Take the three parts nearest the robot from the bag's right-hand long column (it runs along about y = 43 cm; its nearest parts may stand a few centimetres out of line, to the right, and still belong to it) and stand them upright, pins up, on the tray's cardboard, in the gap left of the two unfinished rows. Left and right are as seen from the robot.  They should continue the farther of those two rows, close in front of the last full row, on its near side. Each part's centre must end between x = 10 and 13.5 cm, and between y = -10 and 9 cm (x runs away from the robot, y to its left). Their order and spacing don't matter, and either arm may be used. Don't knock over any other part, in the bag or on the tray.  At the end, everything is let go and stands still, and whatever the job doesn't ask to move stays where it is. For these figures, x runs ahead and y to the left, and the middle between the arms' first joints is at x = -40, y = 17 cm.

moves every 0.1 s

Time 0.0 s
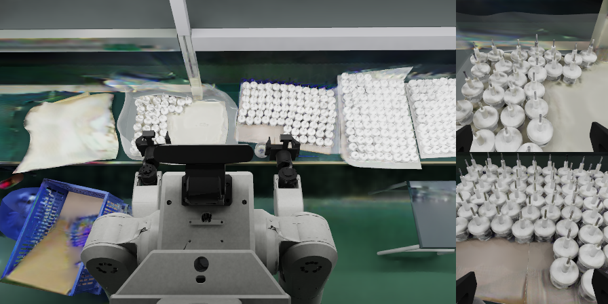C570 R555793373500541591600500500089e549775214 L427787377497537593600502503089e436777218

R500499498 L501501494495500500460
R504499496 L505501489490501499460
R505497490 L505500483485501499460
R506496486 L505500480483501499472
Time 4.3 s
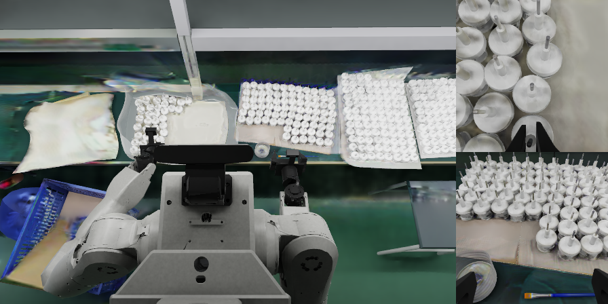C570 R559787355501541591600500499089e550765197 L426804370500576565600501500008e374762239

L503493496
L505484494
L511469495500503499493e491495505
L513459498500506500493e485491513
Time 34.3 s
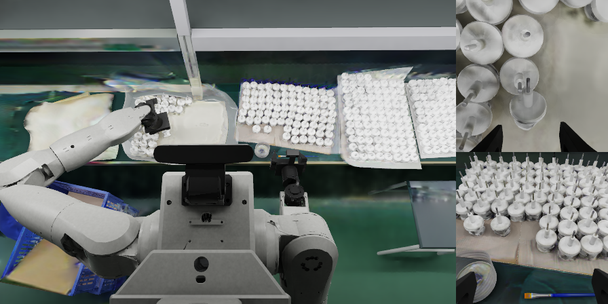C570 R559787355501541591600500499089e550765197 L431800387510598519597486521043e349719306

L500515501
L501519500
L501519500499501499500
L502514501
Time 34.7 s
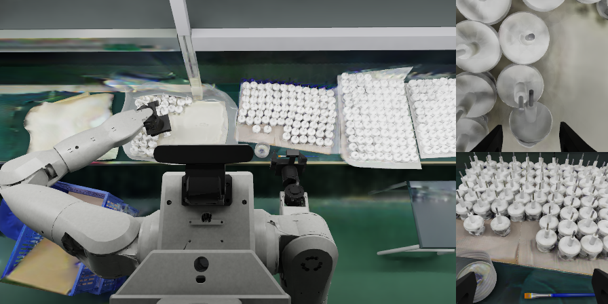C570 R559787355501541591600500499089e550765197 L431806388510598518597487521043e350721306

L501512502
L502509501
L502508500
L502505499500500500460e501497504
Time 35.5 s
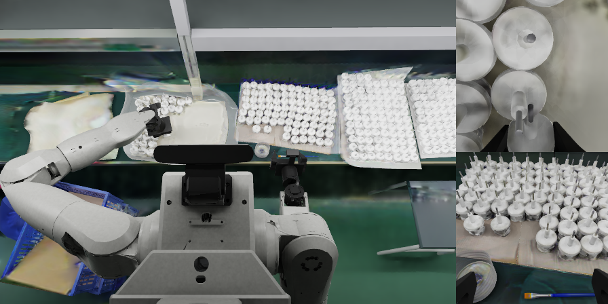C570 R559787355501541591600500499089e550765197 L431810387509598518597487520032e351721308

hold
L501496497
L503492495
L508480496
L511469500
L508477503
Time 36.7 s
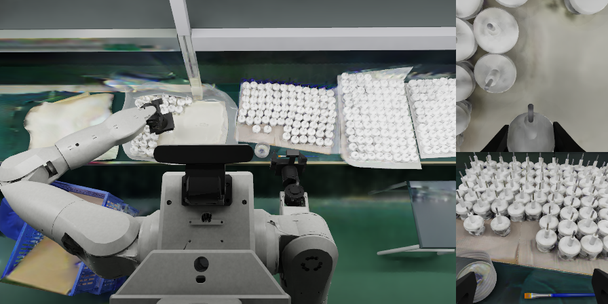C570 R559787355501541591600500499089e550765197 L436800387510598520597486519032e351719308

L508498505510505499490
L510498503511506499490
L510499501509505499490
L509499502508505500490
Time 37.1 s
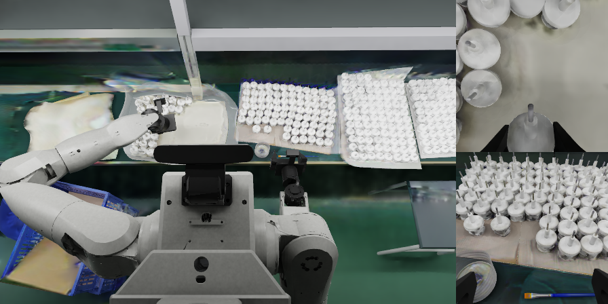C570 R559787355501541591600500499089e550765197 L439800390512594533598484510032e350720307

L508498502509505500490
L511497504511506499490
L513498504513508499490e498498498
L513499504514508499490e498498498
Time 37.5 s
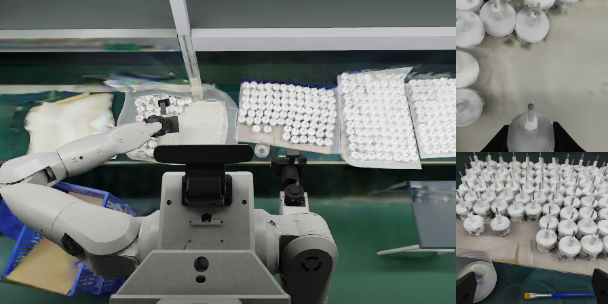C570 R559787355501541591600500499089e550765197 L443800391516587546598483498032e350720306

L513496505514508499490
L513495508515507499490
L513497508515507499490
L514499506514508499490
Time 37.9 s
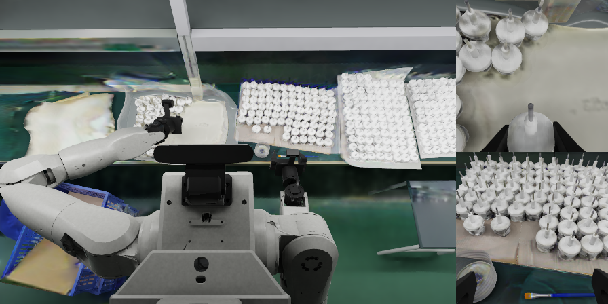C570 R559787355501541591600500499089e550765197 L447797396523574563597484484032e349721305

L514504501513508499490
L514503503513508499490
L515503505514508499490
L514504506514508499490e506515496
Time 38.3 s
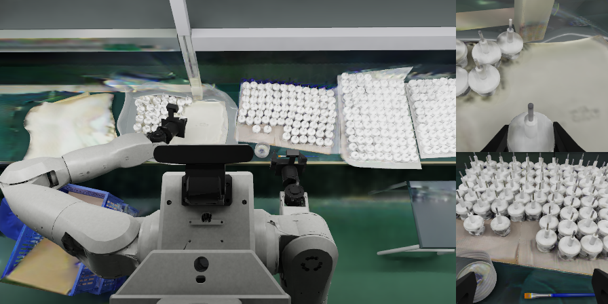C570 R559787355501541591600500499089e550765197 L452798397531560573594488469032e350723304

L514505505514508499490e506517495
L514509501513507499490
L514508503513507499490
L515506504513508499490
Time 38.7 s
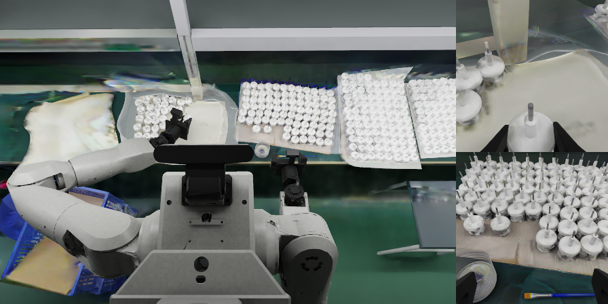C570 R559787355501541591600500499089e550765197 L457799400540544580590495458032e353729303

L514506505513508500490
L512508504509505500490e510517499
L512510503505503499490e510517498
L509510499
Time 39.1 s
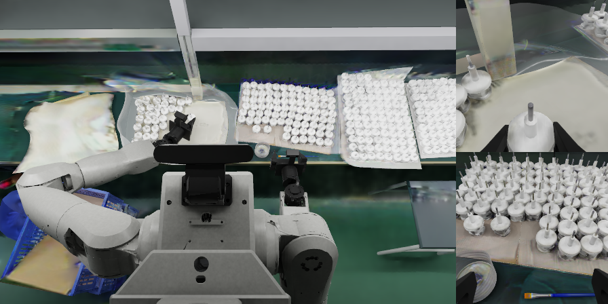C570 R559787355501541591600500499089e550765197 L461802401545535582588500452032e356733303

L506510498
L503507500
L503506501
L503506501
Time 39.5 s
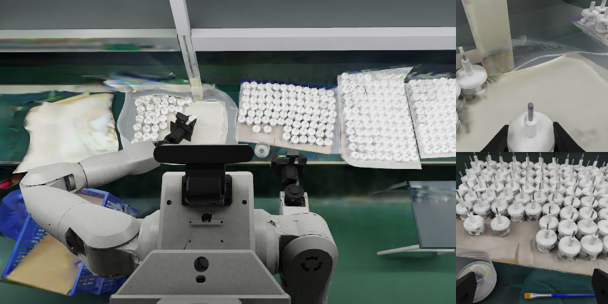C570 R559787355501541591600500499089e550765197 L461805402545534582588500452032e357735303

L504507499
L503506499
L503506499
L503505499
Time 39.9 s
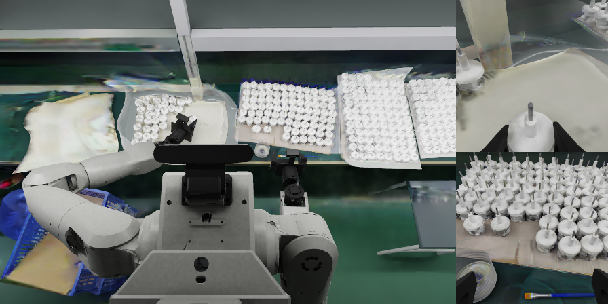C570 R559787355501541591600500499089e550765197 L461807402545534582588500452032e358736303

L502503499
L502502499
L502500499
L502500499
L503500499
L503500499
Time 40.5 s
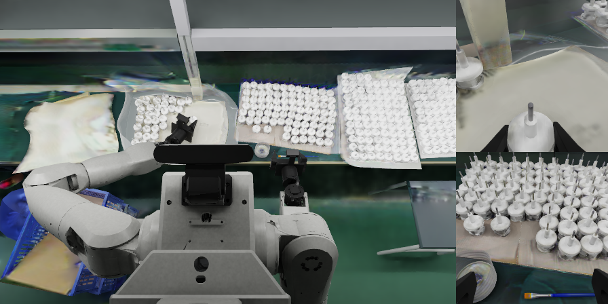C570 R559787355501541591600500499089e550765197 L462808402546534582587500451032e358736303

L502500500
hold
hold
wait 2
L500499500500500500516
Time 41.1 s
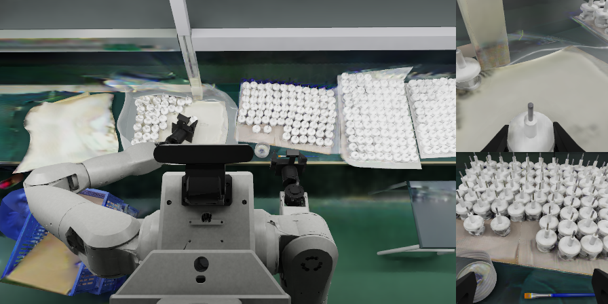C570 R559787355501541591600500499089e550765197 L462808402546534582587500451032e358737304

L500499500500500500516
L500500500500500500514
hold
hold
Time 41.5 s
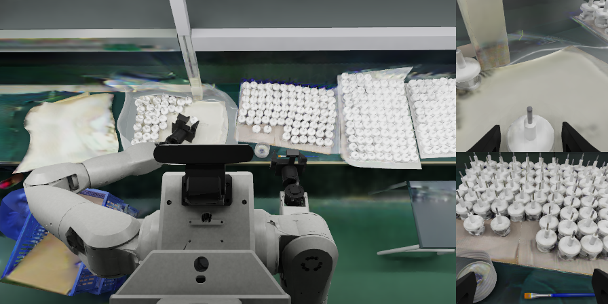C570 R559787355501541591600500499089e550765197 L462808402546534582587500451046e358736304

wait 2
L499493499497500502500
L498487497494500504500
L499484497492501505500
L495484501491500506500
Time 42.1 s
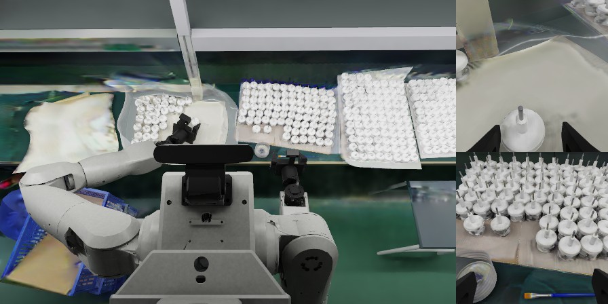C570 R559787355501541591600500499089e550765197 L464806398546545577586499449046e356734304

L494485502491499507500
L495485500491500507500
L496484496488501507500
L494482496486500509500
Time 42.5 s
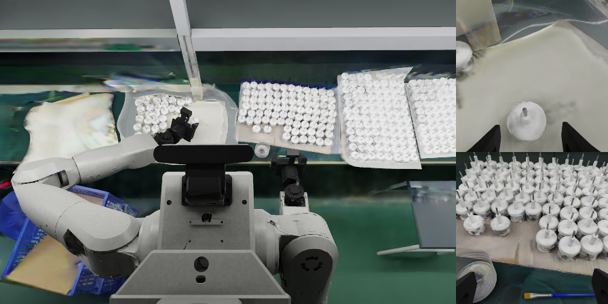C570 R559787355501541591600500499089e550765197 L462802396540562567586499449046e354729306

L493481498488500509486e497491504
L495482498490500507486e499494504
L496490495491500505492
L497496493492500505500
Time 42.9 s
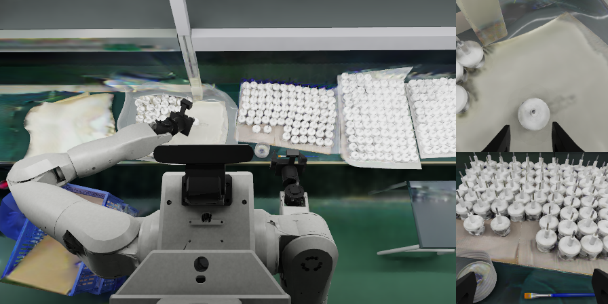C570 R559787355501541591600500499089e550765197 L460796396534574558586500449031e354726308

L497497498496500503500
L499497500
L499497501
L499499501
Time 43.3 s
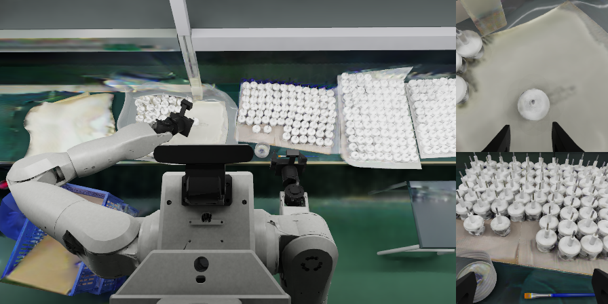C570 R559787355501541591600500499089e550765197 L459796395532576556586501449031e354726309

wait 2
L505504507
L510510513500499500500
L511516514
L513517510
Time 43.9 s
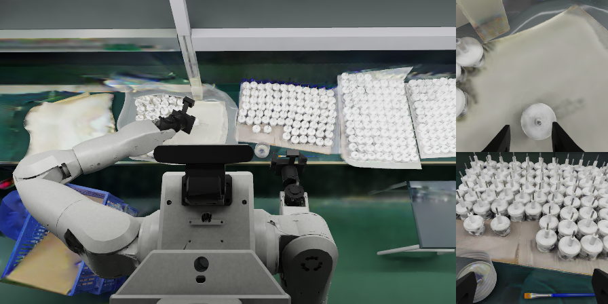C570 R559787355501541591600500499089e550765197 L461799400531576557587501451031e357728311

L507515507
L504514505
L503509502499500500485
L502506500499500500485
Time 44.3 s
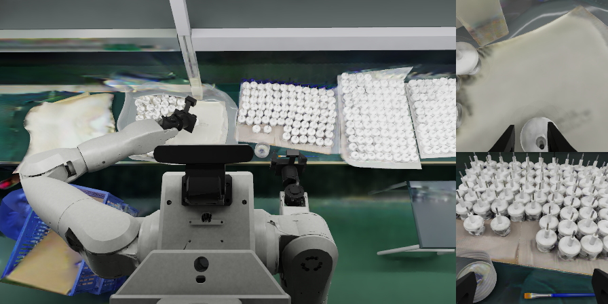C570 R559787355501541591600500499089e550765197 L462802402531576557587501451020e359730313

L502503498500500500476
L502503498500500500484
L501503498
L501503498
L501503498
L501494498
L500486498
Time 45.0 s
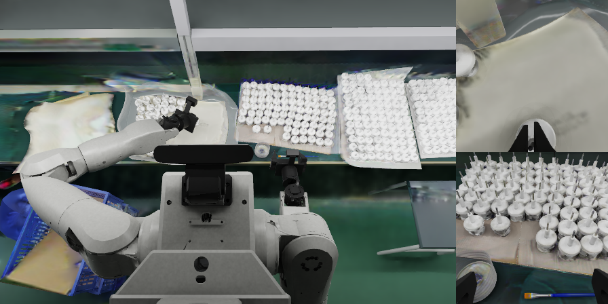C570 R559787355501541591600500499089e550765197 L464802401532576556587501450004e359729313

L505471499499503500496
L510458501500506500496
L505465507502504500496e497495500
L501480508e499500498
